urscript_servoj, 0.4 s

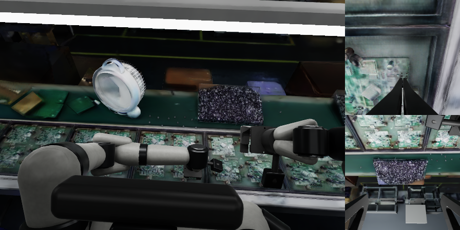R joints 46 76 108 -142 20 -67 -92, 280 -254 336, 57 -2 -82, 2 100 -1, 89. L joints -38 5 -81 -99 -16 85 -53, 317 -88 25, -1 0 -100, -100 1 1, 1. Camera -74 -25 826, 66 3 -75, 6 -100 1
servoj([0.8111, 1.3278, 1.8885, -2.4813, 0.3522, -1.1689, -1.6033]) # right
rq_move(2) # right
servoj([-0.6711, 0.0812, -1.4091, -1.7219, -0.2769, 1.4855, -0.9268]) # left
rq_move(252) # left

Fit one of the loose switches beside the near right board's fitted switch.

servoj([-0.6622, 0.0909, -1.4101, -1.7349, -0.2787, 1.4849, -0.9200]) # left
rq_move(255) # left
